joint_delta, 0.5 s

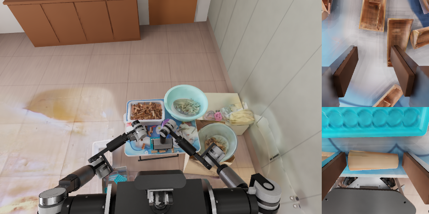R joints 146 -105 -135 -59 31 108 47, 431 -37 14, 0 0 -100, 3 -100 0, 57. L joints -124 -99 148 -78 -20 103 -81, 526 147 17, 7 2 -100, 35 -94 1, 34. Camera -91 12 1357, 57 -3 -82, -4 -100 1

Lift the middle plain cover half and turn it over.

R512502495490516512511498 L506486491483514527497493
